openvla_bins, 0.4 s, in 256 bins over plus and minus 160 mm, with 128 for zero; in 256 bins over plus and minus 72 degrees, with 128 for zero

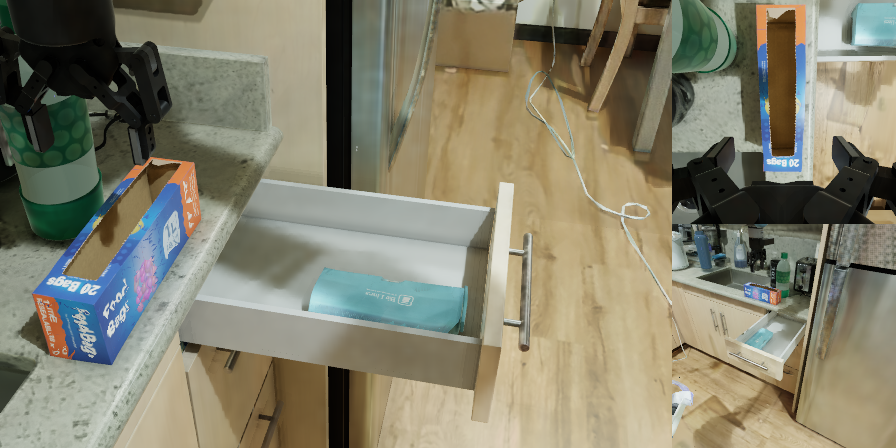R -209 -65 652, -1 80 60, 97 14 -18, 85. Camera 511, 0 -80 -60

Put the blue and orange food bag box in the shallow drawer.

126 154 149 128 128 127 233
